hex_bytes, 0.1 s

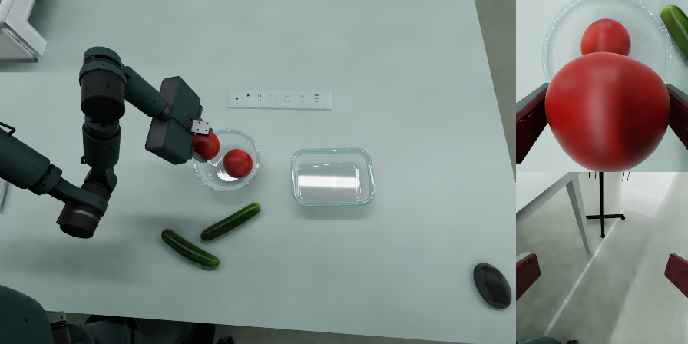R 57 655 -381, 71 62 34, 41 2 -91, 86. L -161 618 285, 33 94 -4, -12 0 -99, 65. Camera 762, -6 94 33, 100 6 0

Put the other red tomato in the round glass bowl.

8008008008008008000007F17FF83E8068127FF465
